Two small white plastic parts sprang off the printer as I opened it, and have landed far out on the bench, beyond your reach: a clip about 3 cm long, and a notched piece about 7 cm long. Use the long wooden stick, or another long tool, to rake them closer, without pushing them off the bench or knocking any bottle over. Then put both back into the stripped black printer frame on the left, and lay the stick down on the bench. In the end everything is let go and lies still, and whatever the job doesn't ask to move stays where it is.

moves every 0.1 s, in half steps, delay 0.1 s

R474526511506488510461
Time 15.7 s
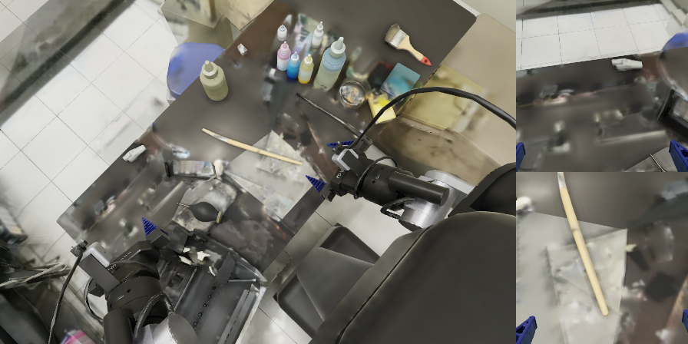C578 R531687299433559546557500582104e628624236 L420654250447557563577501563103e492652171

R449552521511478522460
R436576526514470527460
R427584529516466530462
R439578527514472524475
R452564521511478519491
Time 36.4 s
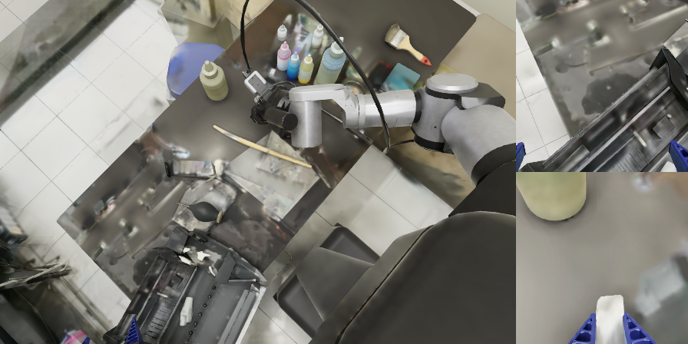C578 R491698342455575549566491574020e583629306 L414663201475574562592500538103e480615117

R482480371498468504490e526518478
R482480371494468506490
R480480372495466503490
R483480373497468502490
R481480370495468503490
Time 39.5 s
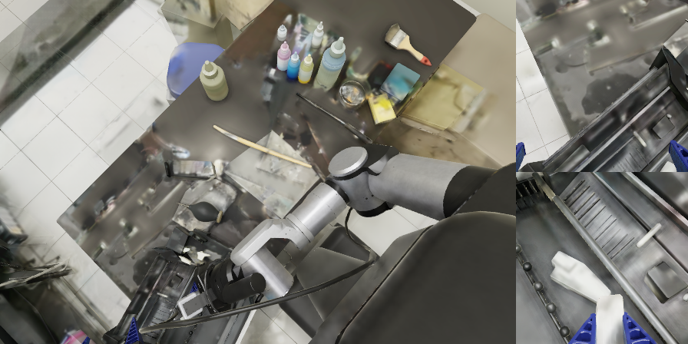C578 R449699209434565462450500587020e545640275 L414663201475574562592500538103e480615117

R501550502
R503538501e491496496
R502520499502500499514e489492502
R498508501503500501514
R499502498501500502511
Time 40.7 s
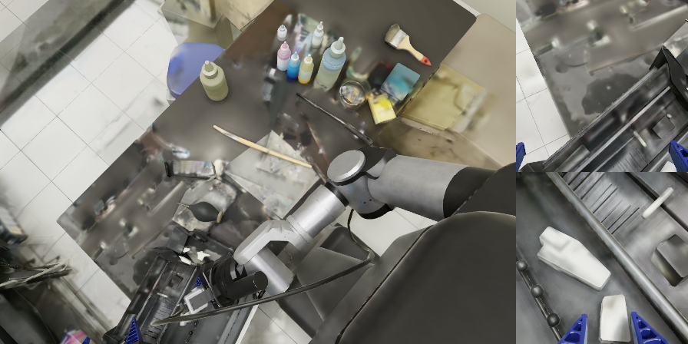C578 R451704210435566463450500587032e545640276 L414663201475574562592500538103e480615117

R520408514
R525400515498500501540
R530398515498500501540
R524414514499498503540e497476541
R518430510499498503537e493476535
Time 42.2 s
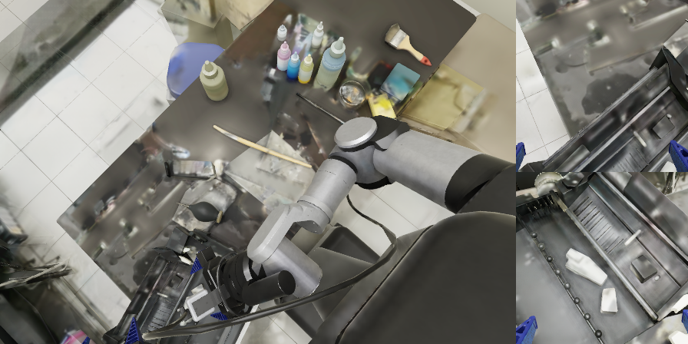C578 R459676215435566463451500587103e546635289 L414663201475574562592500538103e480615117

hold
hold
hold
hold
hold
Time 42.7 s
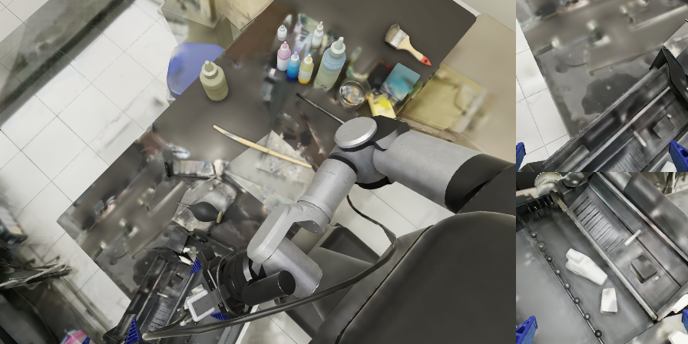C578 R459676215435566463451500587103e546635289 L414663201475574562592500538103e480615117

done
